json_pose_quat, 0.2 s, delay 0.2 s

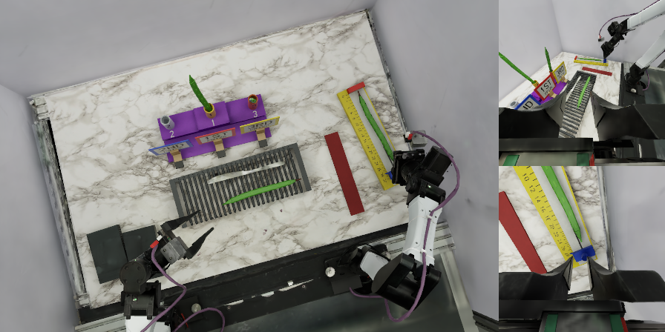R 246 -496 76, 49 -15 -86, -21 -98 4, 32. L 245 96 298, 39 -92 0, -92 -39 0, 49. Camera 236 -21 1342, 11 -3 -99, -27 -96 0
{"right": {"position": [0.246, -0.496, 0.076], "rotation": [0.050, 0.960, -0.098, 0.258], "gripper": 0.032}, "left": {"position": [0.245, 0.096, 0.298], "rotation": [0.391, 0.589, -0.391, 0.589], "gripper": 0.049}}

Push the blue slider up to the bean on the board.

{"right": {"position": [0.244, -0.504, 0.061], "rotation": [0.071, 0.953, -0.123, 0.267]}, "left": {"rotation": [0.391, 0.590, -0.391, 0.588], "gripper": 0.050}}
